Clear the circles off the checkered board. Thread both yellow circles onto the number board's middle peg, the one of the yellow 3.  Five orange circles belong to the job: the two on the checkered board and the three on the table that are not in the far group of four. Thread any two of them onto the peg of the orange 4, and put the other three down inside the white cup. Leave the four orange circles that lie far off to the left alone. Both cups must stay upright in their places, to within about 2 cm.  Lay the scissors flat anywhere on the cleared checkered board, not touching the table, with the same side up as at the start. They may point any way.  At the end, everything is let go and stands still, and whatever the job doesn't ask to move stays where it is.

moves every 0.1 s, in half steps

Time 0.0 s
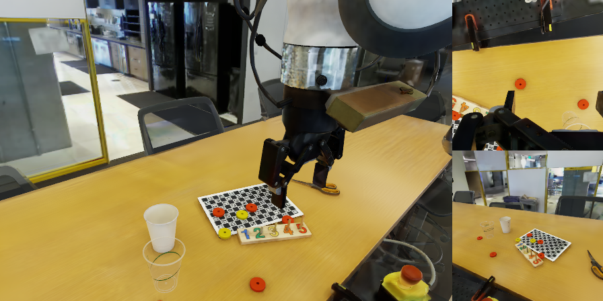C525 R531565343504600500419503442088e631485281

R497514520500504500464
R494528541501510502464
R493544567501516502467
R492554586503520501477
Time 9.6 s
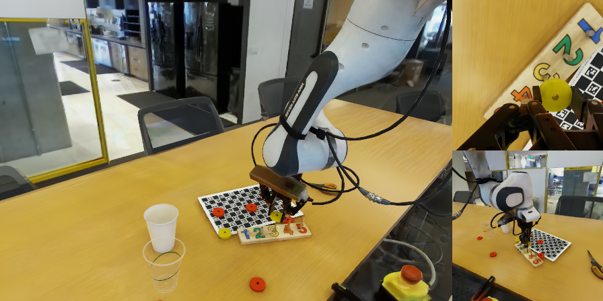C525 R543633420493600507421491561037e577480350

R503510492
R503506492
R502502493
R502502493
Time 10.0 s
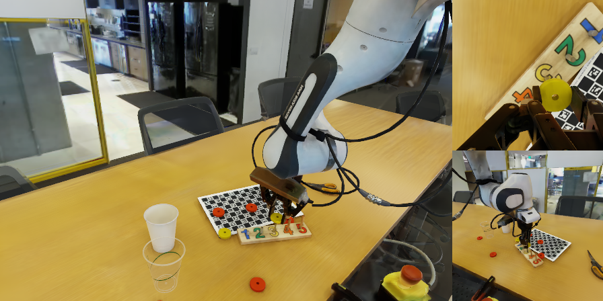C525 R544634420493600507421491561037e576481351

R502500495
R502500495
R503500497
hold
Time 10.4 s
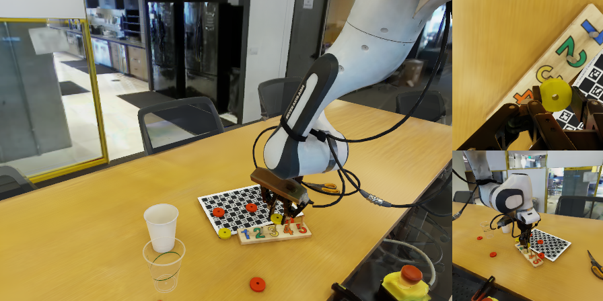C525 R544635420493600506422490561037e577481351

hold
hold
hold
hold
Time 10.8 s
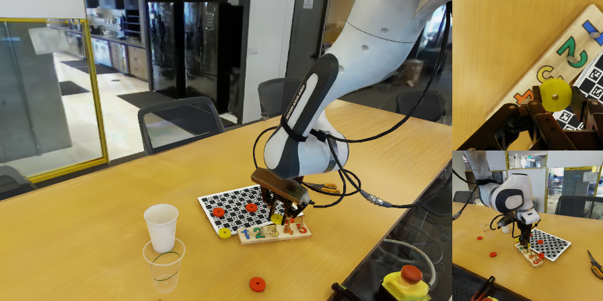C525 R544635420493600506421490561037e577481352

R500502500
R501508502503500501490
R501510502
R501514502
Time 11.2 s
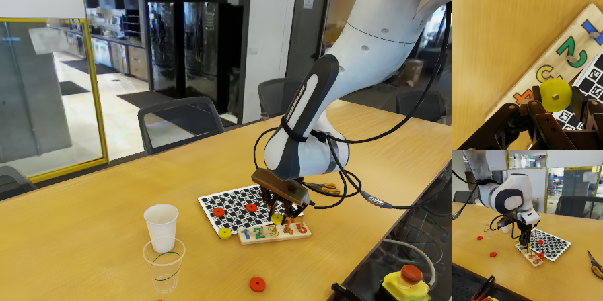C525 R544635420492599507421489561037e577481352

R499518503
R499522503
R497520503
R497516503
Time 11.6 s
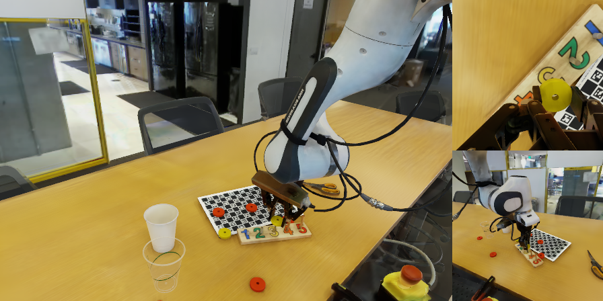C525 R544636419492599508421489561037e577481353

R498512505
R498508507
R498506507
R498506507
R498506505
R498506505
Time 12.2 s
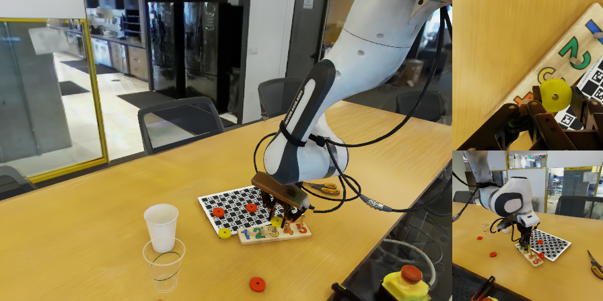C525 R544637420492599508421489561037e576482354

R499504503
hold
hold
hold
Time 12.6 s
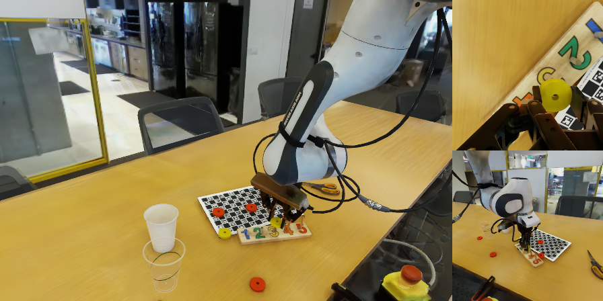C525 R544638420492599507421489561037e576483355

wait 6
R500508500
R498518501
R498530501
R498540501
R498536501
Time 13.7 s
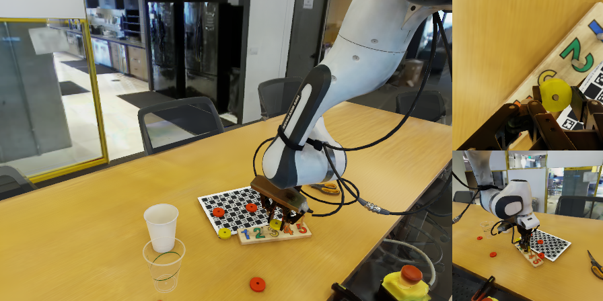C525 R544641420492599508421489561037e575484356

R497530503
R496520506499500498515
R496512506500500500515
R499482503500502500515
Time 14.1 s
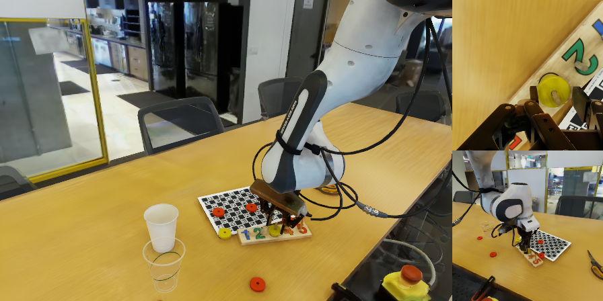C525 R543643420492599507421489561043e574485358

R499456498499502498509
R493430494499504498500
R488408485497508497500
R464410477496510495500
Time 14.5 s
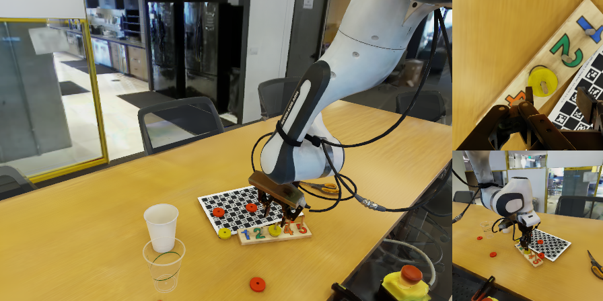C525 R542638422492599509422488561052e575483354

R444420472496512495500
R429452469495512493500
R420482475495514493500
R419510484495514491500
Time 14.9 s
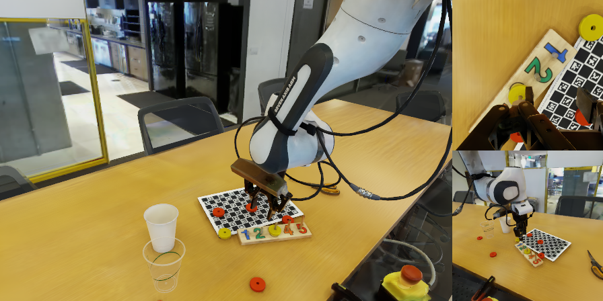C525 R530628418492599508425488565052e574479347

R420530492495514491500
R421542500495514491500
R425554505496514489500
R432556507496514489500
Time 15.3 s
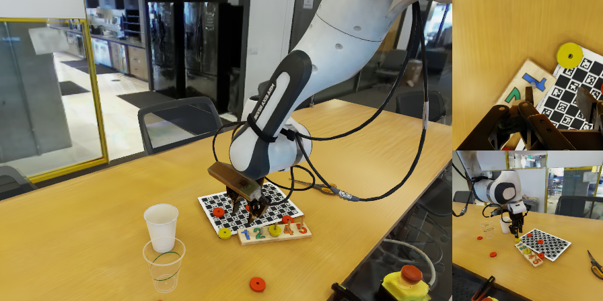C525 R517632417493599507429490569052e567483349

R441554507498512488500
R452546508498510490500
R467536508498508490500
R479532508498506490500
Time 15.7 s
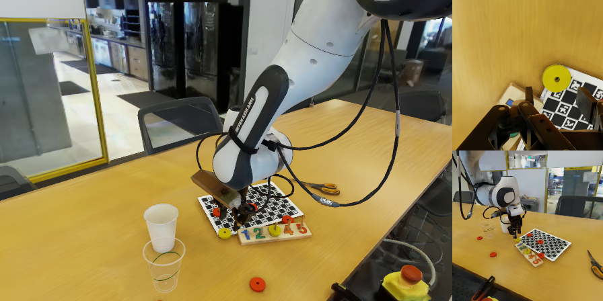C525 R509638417494600506431491572052e560488352

R488530509498506490500
R494528507499504492500
R496526506499504492500
R495526504499504492500
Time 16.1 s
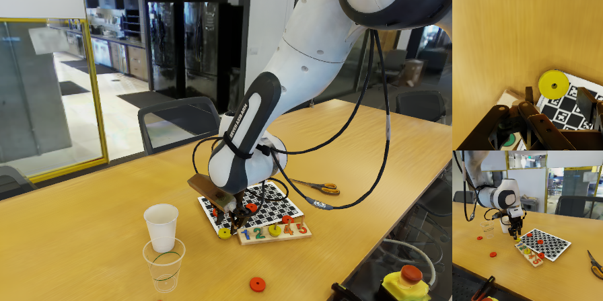C525 R507641417495600506431492572052e558490354

R493524505500504494500
R493524503500504494500
R494520502500504494500
R494516500500504494500
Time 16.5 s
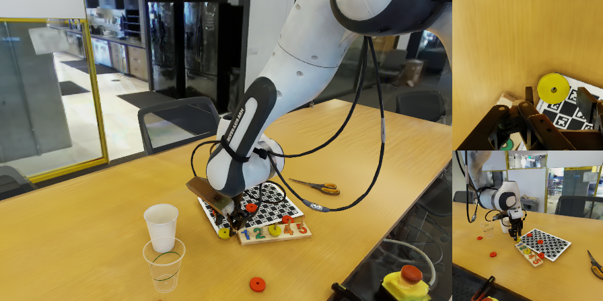C525 R507644418496600505432493573052e556492355

R496510500502504493500
R497508499502504495500
R500506500502504495500
R501506502502504495500
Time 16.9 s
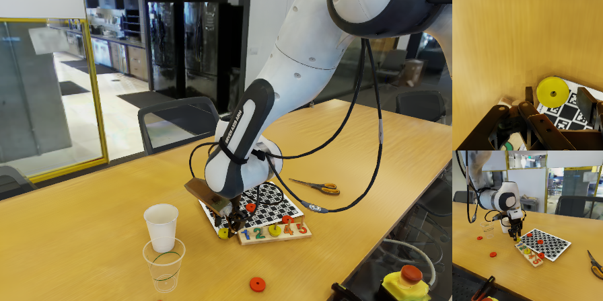C525 R506644417496600505432493573052e555493355

R503504503
R501504504
hold
hold
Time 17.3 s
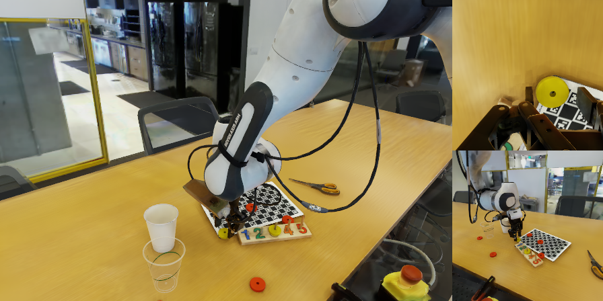C525 R506645418498600507433494574052e554493354

hold
hold
hold
hold
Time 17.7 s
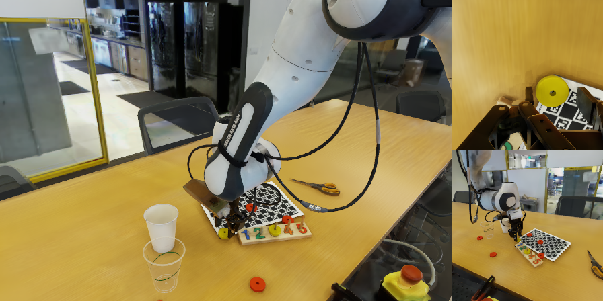C525 R506645418498600506433494574052e554494354

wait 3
R502508499
R501516502
R501518502
R501518502
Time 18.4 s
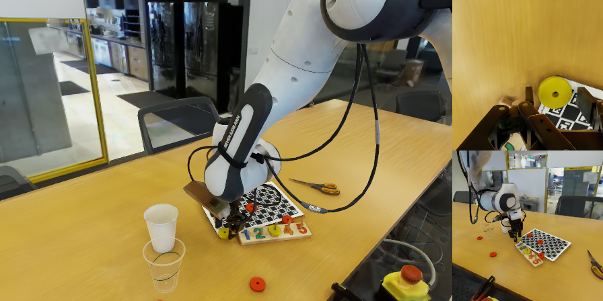C525 R507646418499600506433495574052e554494355

R499514503
R498508505
R496506506
R496504506
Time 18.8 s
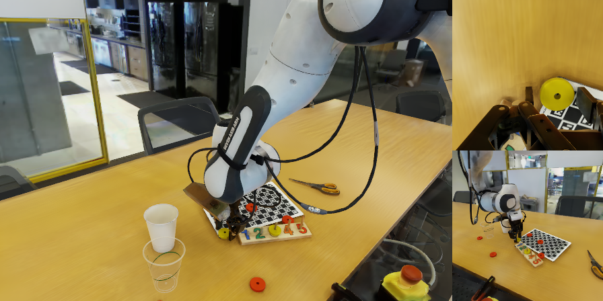C525 R507647418499600506433495574052e553495355

R498504505
R497504503
R497504503501498504460
R499502503501498502460
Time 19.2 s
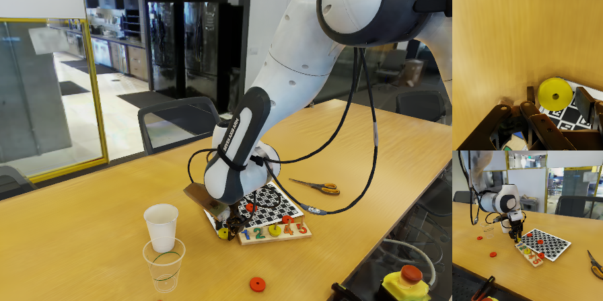C525 R506647418499600506433494574044e553495356

R500502500499498503460
R499500498499498503461
R499500498498498501463
R499500498500500500463
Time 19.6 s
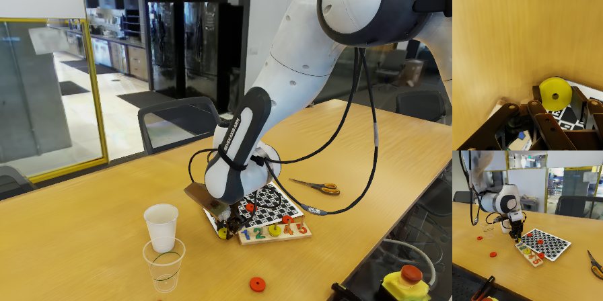C525 R506648418498600506433494574037e553495356

R502474495500498500463
R504450494
R521426492
R537406490501498502490
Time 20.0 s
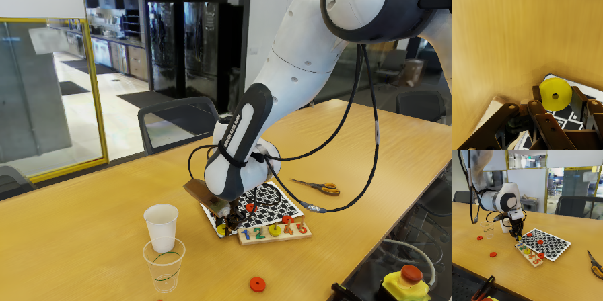C525 R506644420496600508432492573037e555493355

R569408485
R593416480498498501490
R611432477
R617444477498498501490
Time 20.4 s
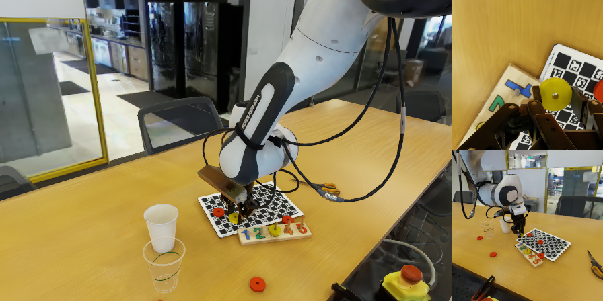C525 R514636421495600509432490573037e562487352

R615452476
R611458477501498504490
R604462480
R595464481
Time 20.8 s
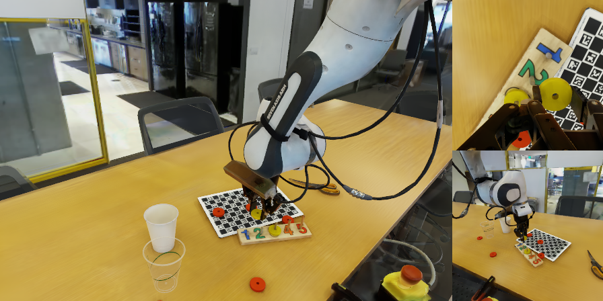C525 R530632421495600509431490572037e570481349

R574468481
R559482482501500504490
R546496485
R539504485
